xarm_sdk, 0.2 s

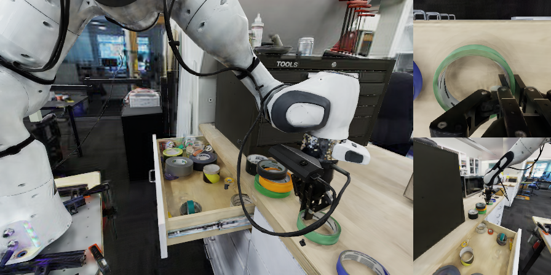R 611 -295 26, -2 -2 -100, 22 98 -3, 9. Camera 180 -539 388, 44 82 -36, 88 -47 2
arm.set_servo_cartesian([610.7, -295.2, 26.3, -178.5, -0.8, 167.2])
arm.set_gripper_position(88)

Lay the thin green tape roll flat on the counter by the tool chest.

arm.set_servo_cartesian([613.6, -293.2, 27.9, -179.9, -0.4, 167.8])
arm.set_gripper_position(0)
